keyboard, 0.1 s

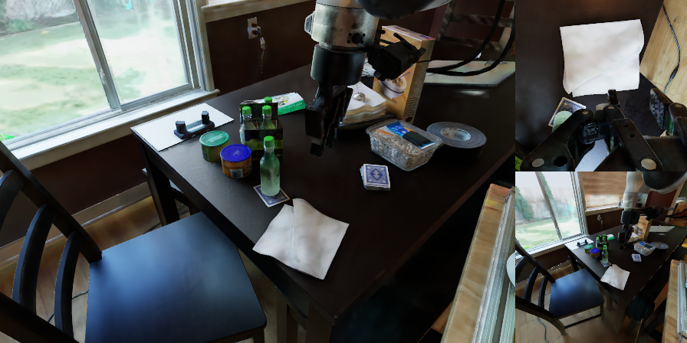R 100 301 466, -10 99 -8, -55 -12 -82, 36. Camera 551, -3 60 80, 100 4 0

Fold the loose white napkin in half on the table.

> a2 f7 s4
